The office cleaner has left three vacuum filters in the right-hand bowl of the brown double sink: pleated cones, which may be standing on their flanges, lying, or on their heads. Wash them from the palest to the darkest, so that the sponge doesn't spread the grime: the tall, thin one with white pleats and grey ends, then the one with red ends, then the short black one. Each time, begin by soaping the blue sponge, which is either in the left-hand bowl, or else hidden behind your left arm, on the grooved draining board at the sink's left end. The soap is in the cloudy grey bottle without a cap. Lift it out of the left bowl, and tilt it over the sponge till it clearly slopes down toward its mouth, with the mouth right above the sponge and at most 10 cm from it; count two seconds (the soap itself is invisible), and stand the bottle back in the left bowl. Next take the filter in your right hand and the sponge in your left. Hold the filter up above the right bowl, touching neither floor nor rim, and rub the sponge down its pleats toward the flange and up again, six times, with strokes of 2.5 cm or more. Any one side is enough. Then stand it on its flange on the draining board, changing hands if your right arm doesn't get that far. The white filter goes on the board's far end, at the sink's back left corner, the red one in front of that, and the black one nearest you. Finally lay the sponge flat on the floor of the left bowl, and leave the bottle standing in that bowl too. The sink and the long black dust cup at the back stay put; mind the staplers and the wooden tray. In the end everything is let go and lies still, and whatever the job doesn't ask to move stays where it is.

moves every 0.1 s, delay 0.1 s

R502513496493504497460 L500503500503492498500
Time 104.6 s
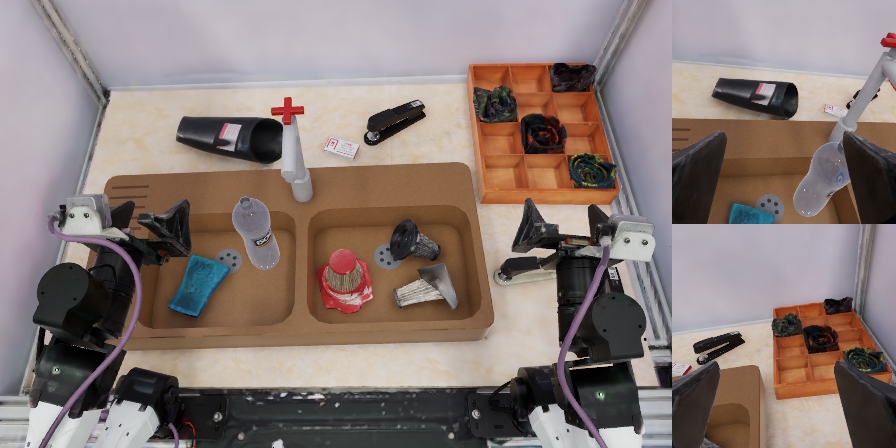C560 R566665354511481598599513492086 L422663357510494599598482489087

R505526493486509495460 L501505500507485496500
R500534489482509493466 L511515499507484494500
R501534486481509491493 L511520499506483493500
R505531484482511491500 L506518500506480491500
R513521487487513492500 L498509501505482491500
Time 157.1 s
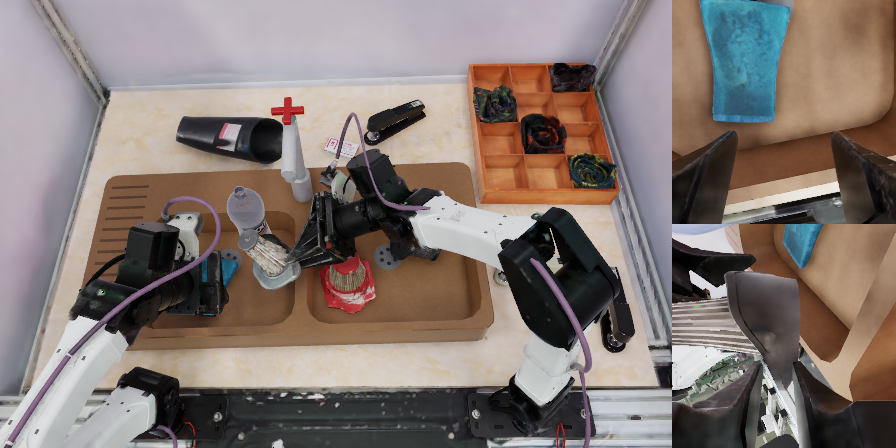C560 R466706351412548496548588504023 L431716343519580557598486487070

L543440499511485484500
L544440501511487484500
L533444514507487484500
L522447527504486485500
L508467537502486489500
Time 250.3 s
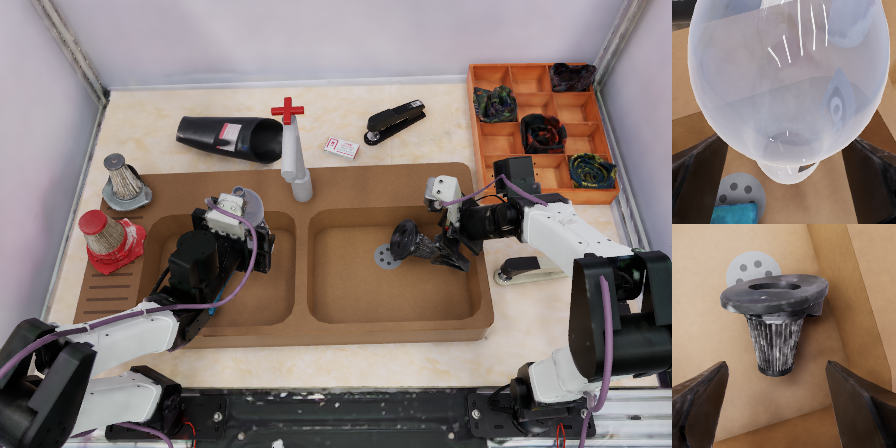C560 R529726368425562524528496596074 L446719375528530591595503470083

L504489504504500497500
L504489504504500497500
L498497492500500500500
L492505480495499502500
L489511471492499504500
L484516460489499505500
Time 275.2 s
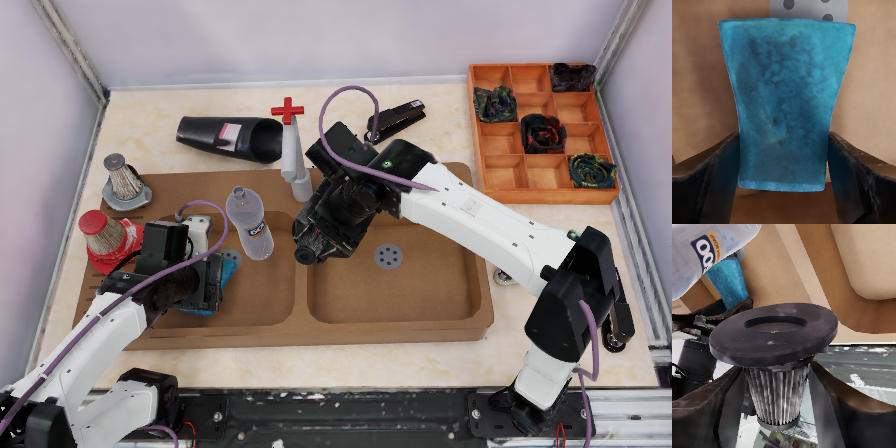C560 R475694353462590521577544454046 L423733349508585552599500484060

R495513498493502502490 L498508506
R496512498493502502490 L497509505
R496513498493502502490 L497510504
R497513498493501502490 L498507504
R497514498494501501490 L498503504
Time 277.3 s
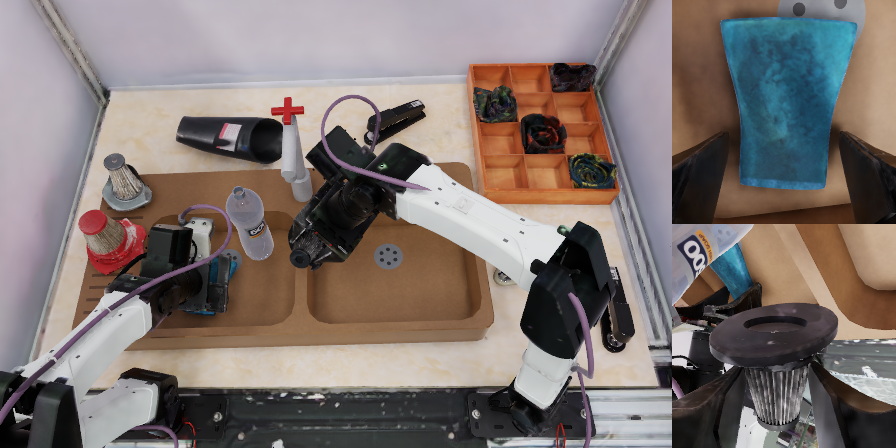C560 R473697352459590515574543447046 L422737351505585553599503486083

hold
hold
hold
R494496500498503504490 L498491487497497500500
R488495500495506508490 L496484474494493500500
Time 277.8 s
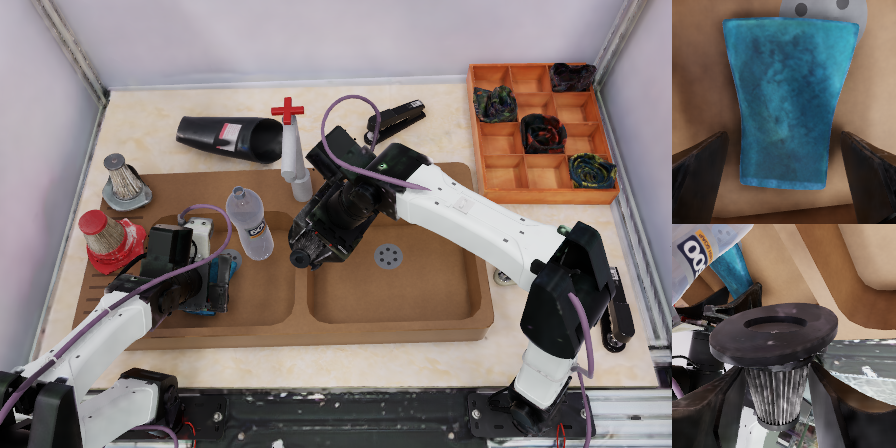C560 R473697352459590515573543447046 L422737351505585553599503487083

R483493500493509512490 L494479464491491500500
R479492500490511515490 L504471469495488497480
R476490499489512517490 L514467476498484495480
R478488500490511516490 L516472482499485495485
R480491497490510515490 L519470486502483494500
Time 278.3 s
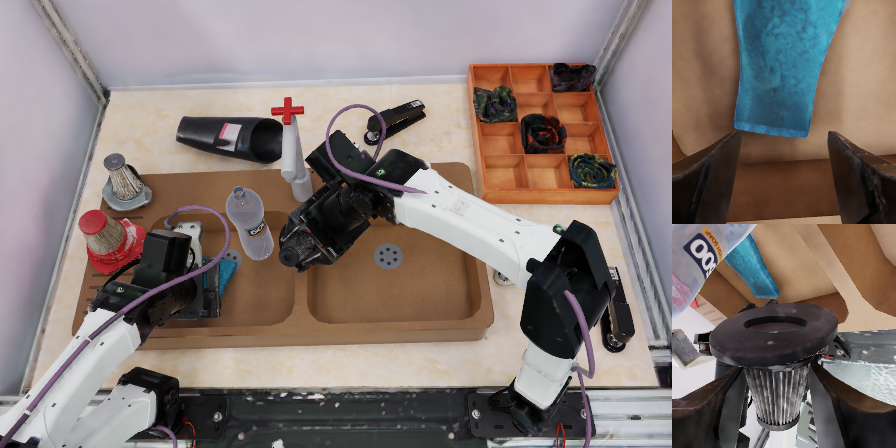C560 R468698352451586512562544435046 L424727344503585553600499496064

R483493494489510514490 L518470488504481493500
R484496492489510514490 L521467489506482492500
R488492493492507512490 L523463492507483491500
R490485495497504510490 L521462494508483491500
R491479498500501509490 L521461494508484492500
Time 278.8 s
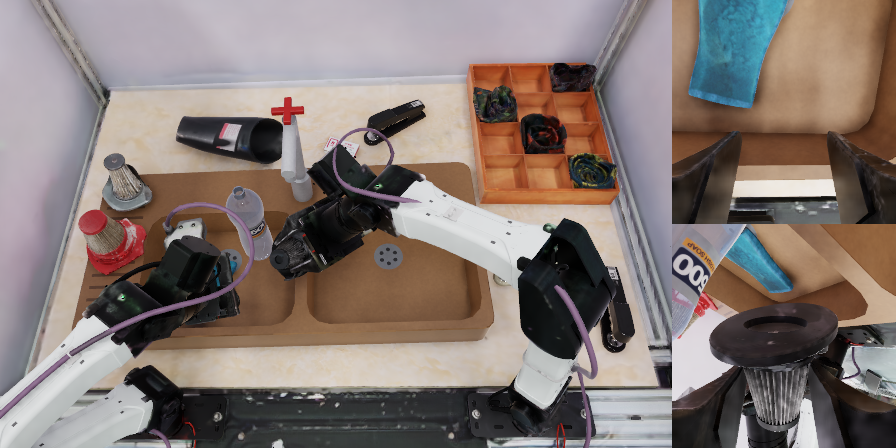C560 R465702351445583508549540422046 L435716340505580560599487509064

R493479497502500507490 L514469495507486494500
R495482496501499506490 L513469496507487494500
R496483496501499505490 L513470497507488495500
R496485496501498505490 L518465496508490494500
R497489497501498503490 L515469498508492495500
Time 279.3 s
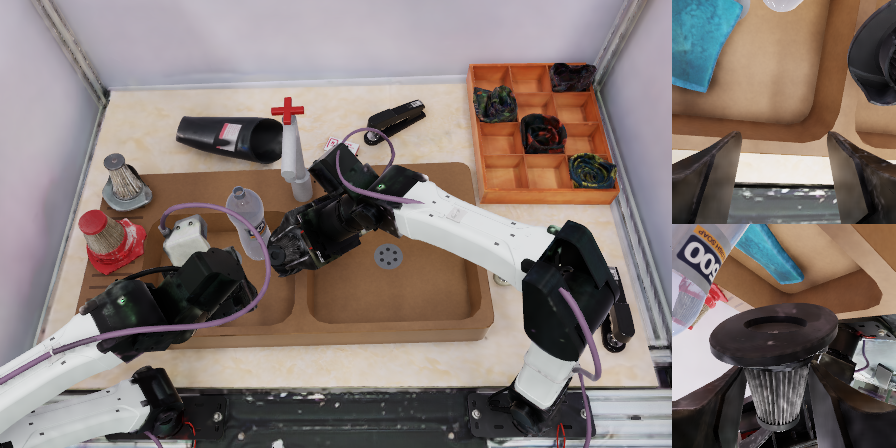C560 R464699352441580509546542421046 L445703337509573568595474516064

R497495498 L514469499508492495500
R498499498 L515469498508494495500
L521463497509496495500
L517469499508496496500
L516471507507494497500
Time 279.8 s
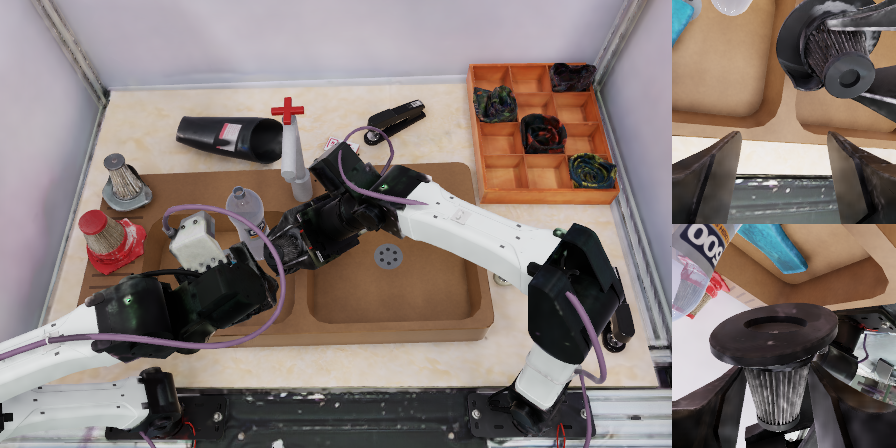C560 R463697351439579508546543422046 L457689334516565574590460515064

L515472515506493497500
L516472518506493498500
L511483523505495499500
L504497525504496501500
R500502501 L498506527503496502500
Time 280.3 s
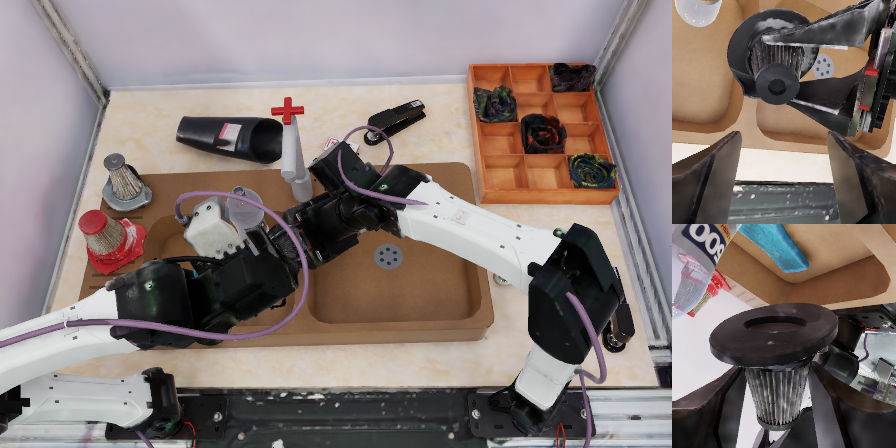C560 R463696351439579509545544422046 L463683340513562578587456520064

R501503501 L499509520501499503500
R501504500 L501512513500502504500
R501504500 L503512509499503504500
R501504500 L503513508499503505500
R501503500 L502513507499503505500
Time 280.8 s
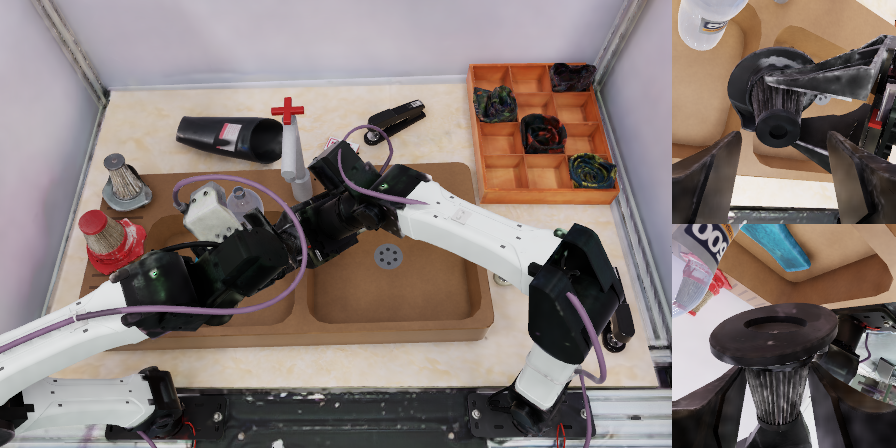C560 R463696351439579509545544422046 L462685346510560579586455523064

R501503500 L502513507499502504500
R501503500 L501514507499502504500
R501503500 L501513507499502504500
R500503501 L501511505499502504500
R500503501 L501509503499503504500
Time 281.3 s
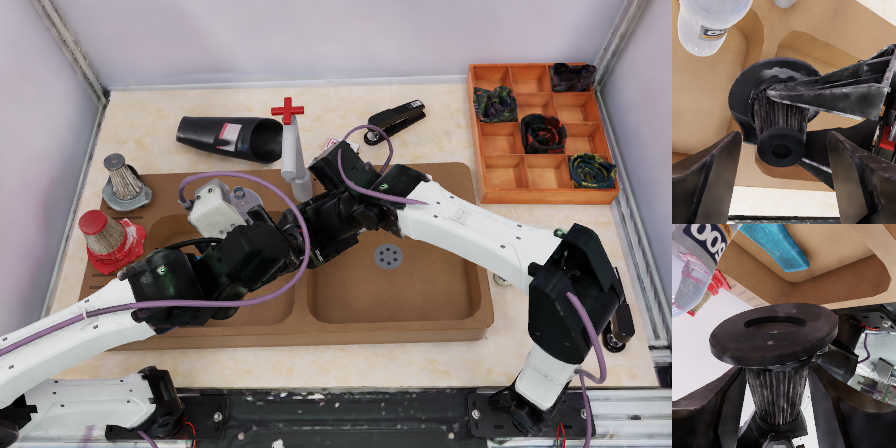C560 R463696351439579508546544423046 L462687348509560579587456523064

R500502501 L501507501499503503500
L501507500498502503500
L500507500498502503500
L500506500499502503500
L500505500499502503500
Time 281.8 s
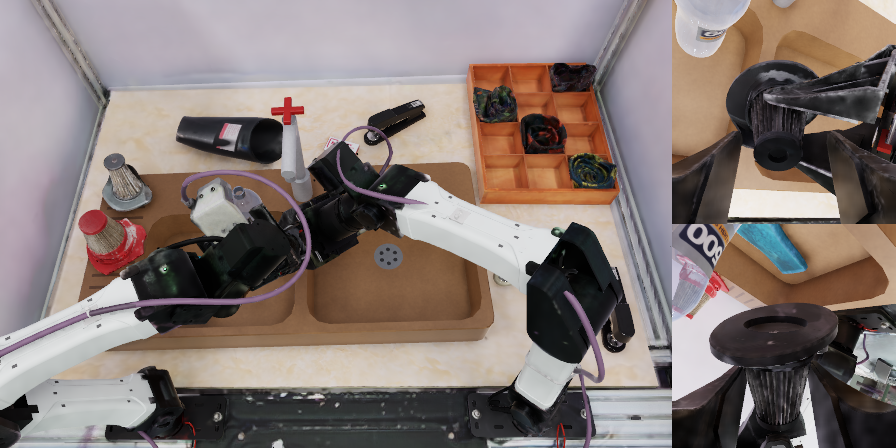C560 R463697351440579508546543422046 L463688349510561579587457522064

L500504500499501503500
L500503500
hold
hold
L499498500
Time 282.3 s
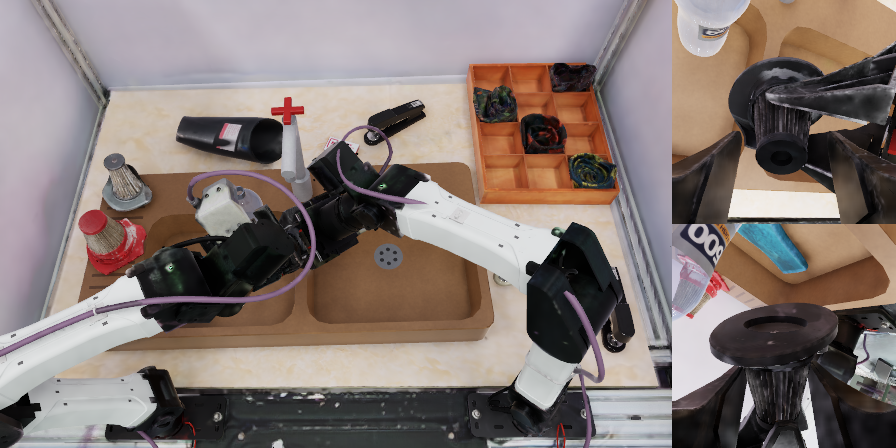C560 R463697351439579508546543422046 L463690349509562578589460522064

L499498499
L499498500
L499498500
L499498500
L499498500
L499498500
L499498500500500499460
L500498500500500499460
L500498500500500499460
L500498500501500499463
L500498500501500499463
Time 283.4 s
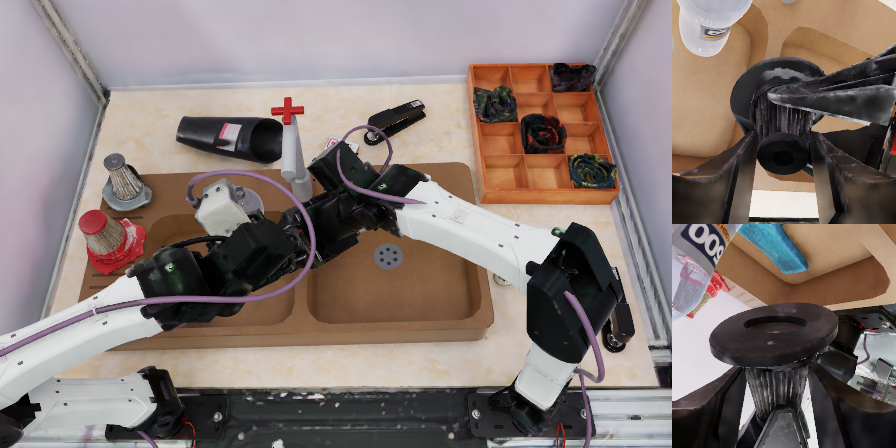C560 R463697351439579508546543422046 L463690349509562578589460522039

L500498500500500499463
R500500500500500500514 L500498499
R500500500500500500510
R500501500500500500509
hold
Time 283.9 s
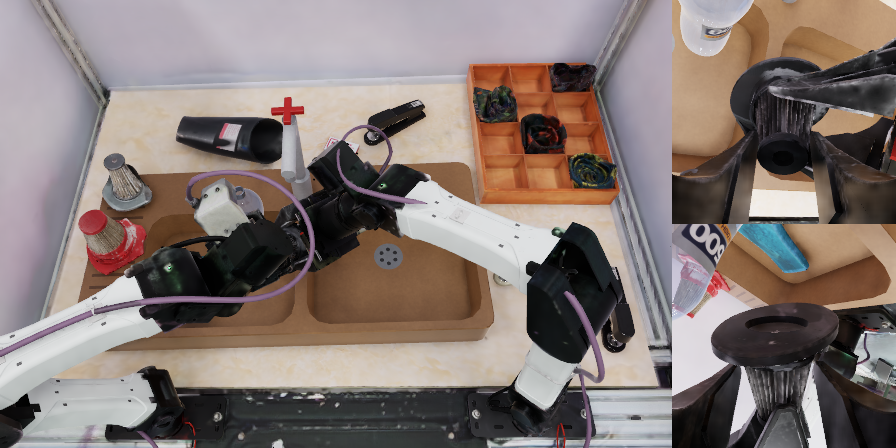C560 R463696351439579508546543422055 L462690349509562578589460522039

L502499501
L502499501
R513494495499499499500 L502499501
R525486491498498497500 L502499501
R528484489497497497500 L502499501
R538478490498497498531 L502499501
R543475490498497500531 L501499502
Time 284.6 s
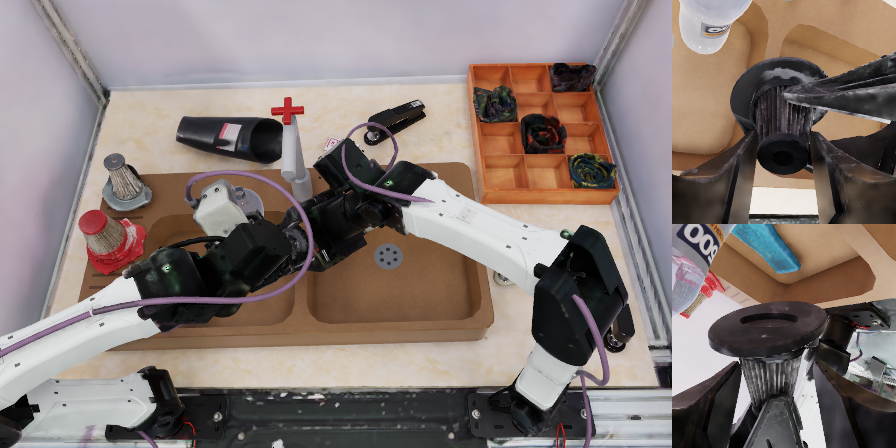C560 R467695350441581507548541423058 L463690348510562577589459521039

R548476491499497500523 L501499502
R550477494499499501500 L489505497496501503490
R550482495499500501500 L477511492490502506490
R545489495499500501500 L470514488487504508490
R531498492 L461515484484505509490
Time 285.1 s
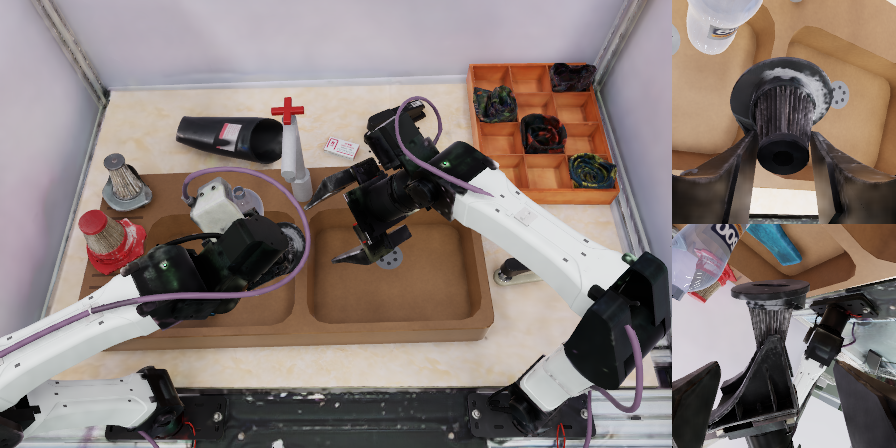C560 R482684352439578511545546423085 L460691349507565575589461525039

R518505489496498499500 L457514482483507508490
R507509487495497498500 L453514482481507508490
R505510489495498498500 L464513483484508507490
R505510490495498498500 L466514483485509507490
R504509491496498499500 L467514486486510506490
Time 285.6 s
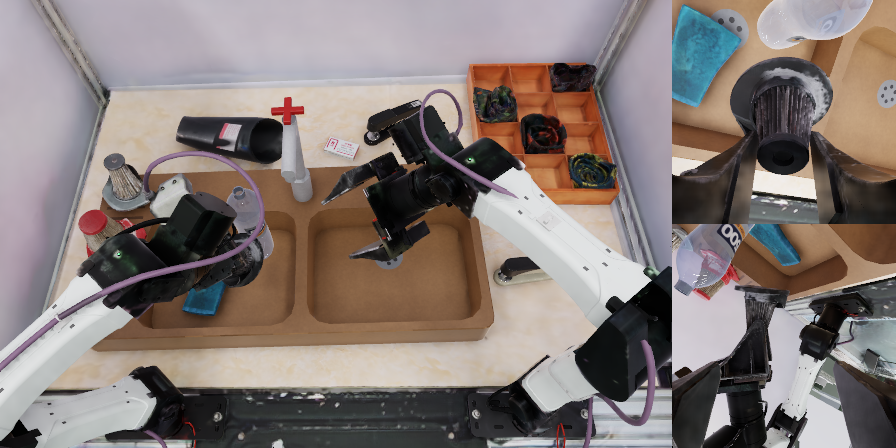C560 R488682352439578512545546423085 L442694347501578562591473532039

R504508492496499499500 L462514488486509506490
R503505495 L458515490486507506490
R502500498 L460517489486508506490
R501497500 L461519490485508506490
R501497500 L475517490488509504490
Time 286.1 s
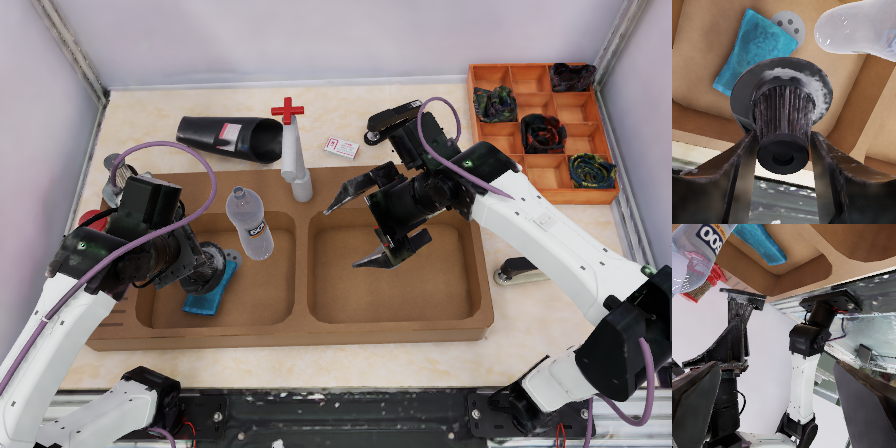C560 R488685350440579507546543422085 L426696348495585553591482538039

R501498501 L475518490487509504490
L473518491487508504490
L464519491485505504490
L472516492488505503490
L474513491488506502490
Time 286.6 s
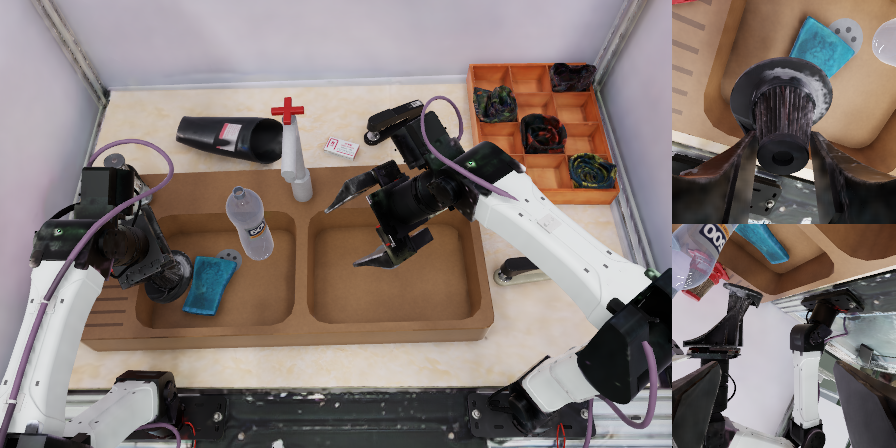C560 R489684350439579508546544423085 L411701347488590542591492542039

L472509492488507501490
L465508492487505501490
L473506494489505501490
L475504494490506501490
L476502494491507500490
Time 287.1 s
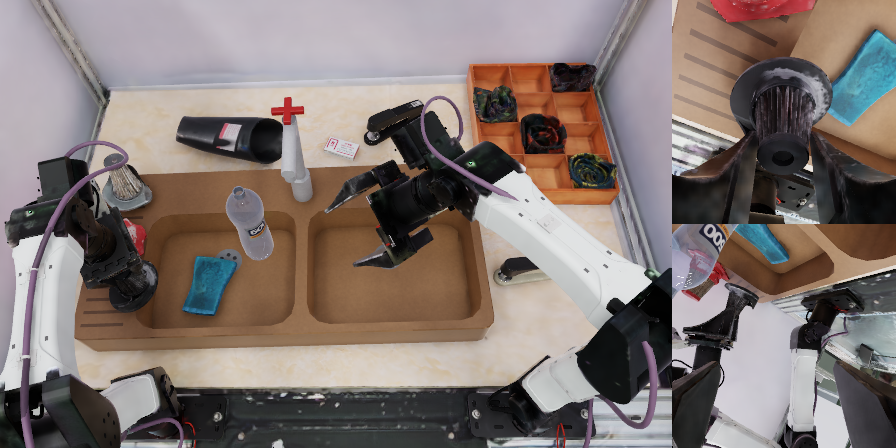C560 R489684350439579508546544423085 L397704347484594530590502545039

L471501495491505500490
L473502494491504500490
L483508493492505499490
L491513493493505498490
L495515492494505498490
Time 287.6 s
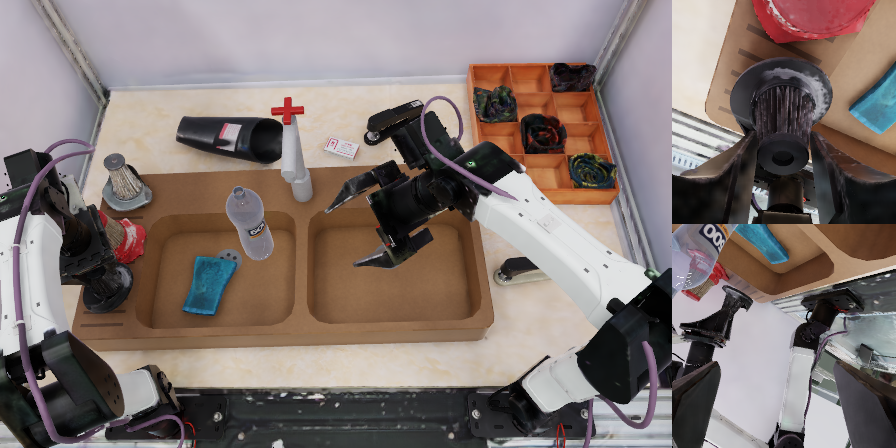C560 R489684350439579508546543423085 L386704347482596523590507544039

L497516494495504498490
L498517495496504498490
L499518494496503497490
L499519494495502497490
L499518494495502497490
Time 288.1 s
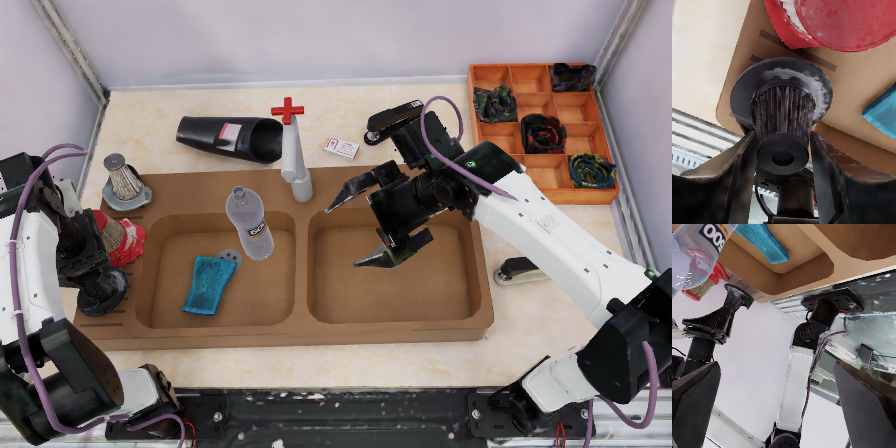C560 R489684350439579508546543423085 L383707347481596520590508543039

L500518494496502497490
L501516493496503498490
L503513493497503498490
L505511494497503497490
L505510494497502497490
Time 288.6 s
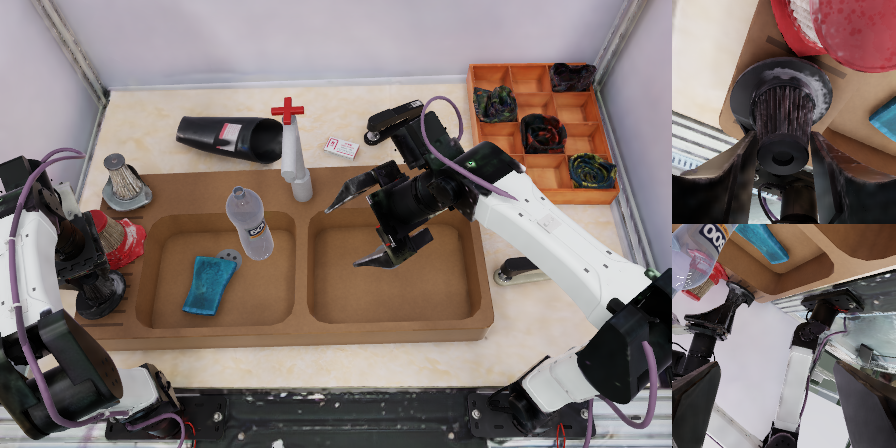C560 R489684350439579508546543423085 L381709347481596519590509543039

L505510493496502497490
L505510493496502497490
L505509493497502497490
L504506495498502498490
L503502498
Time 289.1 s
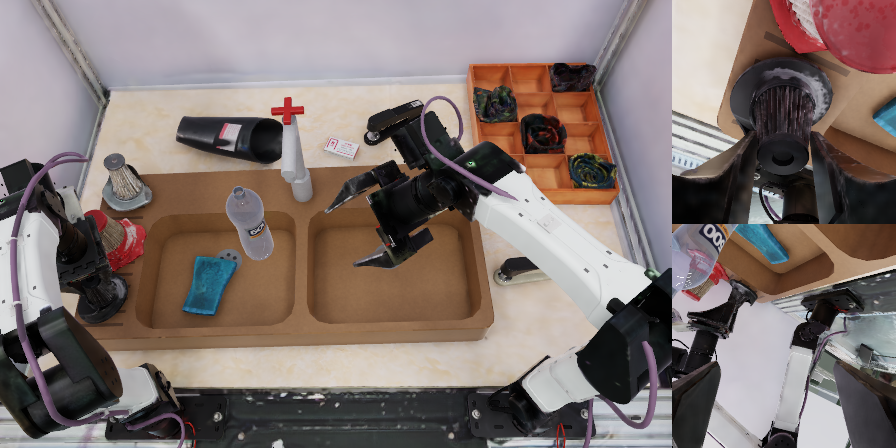C560 R489684350439579508546543423085 L382711346483597517591509541039

L503502497
L503502497
L502502498
L502502498
L502502498
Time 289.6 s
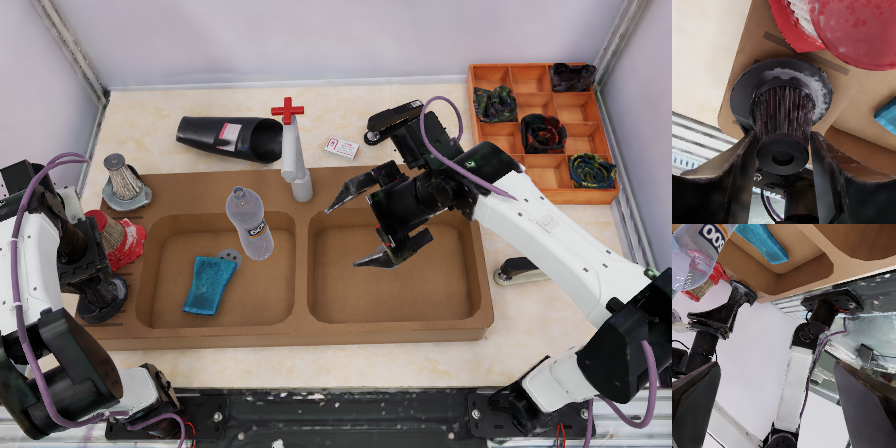C560 R489684350439579508546543422085 L382711346483597518591509540039

L502502498
L502502498
L502502498
L502502498
L502502498499499499526
L502502498499499499526
L502502498499499499525
L500497502
L498495504
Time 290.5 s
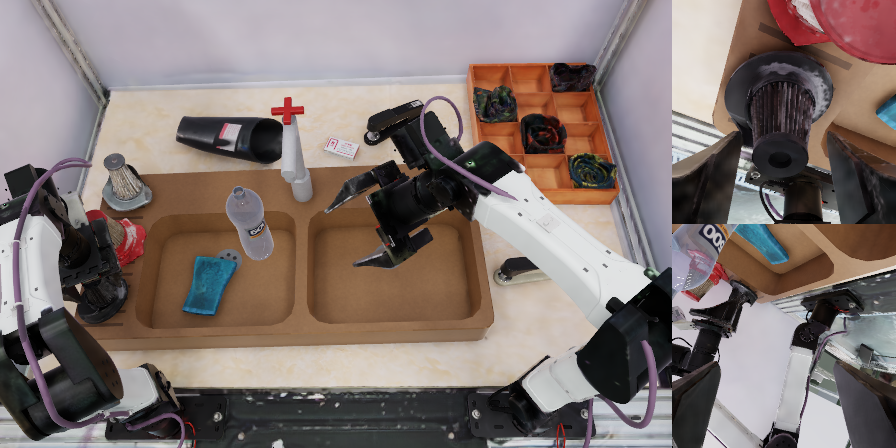C560 R489684350439579508546543422085 L383713344484597516591508540063

L498495504
L498495504
L503483495498499499500
L508471486494500497500
L510455483494500497524
L511447482494500497524
L506444492498500499517
